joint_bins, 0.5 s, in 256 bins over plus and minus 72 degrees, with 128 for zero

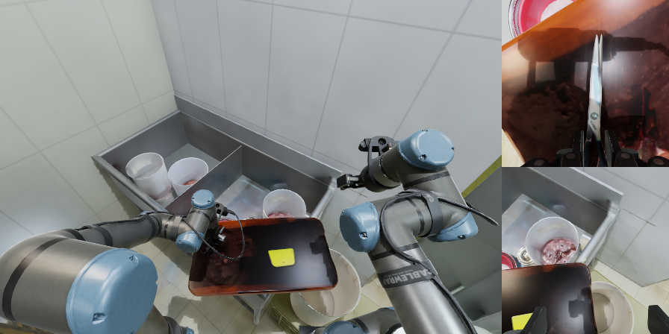R joints -73 -54 -112 -79 82 16, 372 -368 777, 45 -1 -89, -1 -100 1, 88. L joints -99 -94 -135 -42 91 11, 356 119 393, 0 0 -100, -35 -94 1, 22. Camera -84 -68 1323, 69 4 -72, 5 -100 0

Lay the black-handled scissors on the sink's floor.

128 128 128 128 128 128 255 131 107 164 110 128 131 0
